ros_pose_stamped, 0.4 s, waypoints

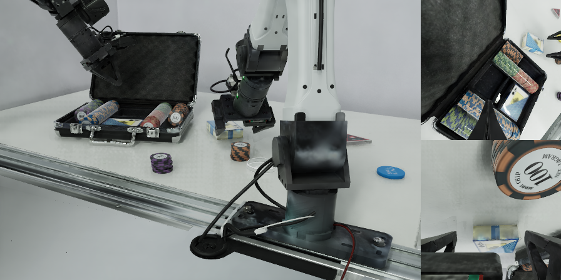R 341 -138 33, 46 44 -77, -67 74 2, 85. L 336 201 111, 36 -45 -82, -52 -83 22, 0. Camera -497 -514 318, 84 44 -32, 47 -88 1
right_pose: {position: {x: 0.3412, y: -0.1384, z: 0.0326}, orientation: {x: -0.334, y: 0.880, z: 0.129, w: 0.312}}
right_gripper: {position: 0.0849}
left_pose: {position: {x: 0.3360, y: 0.2011, z: 0.1111}, orientation: {x: 0.925, y: -0.234, z: 0.241, w: 0.181}}
left_gripper: {position: 0.0000}

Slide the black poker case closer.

right_pose: {position: {x: 0.3527, y: -0.1221, z: 0.0454}, orientation: {x: -0.346, y: 0.861, z: 0.139, w: 0.345}}
left_pose: {position: {x: 0.3446, y: 0.1405, z: 0.0872}, orientation: {x: 0.873, y: -0.416, z: 0.184, w: 0.177}}
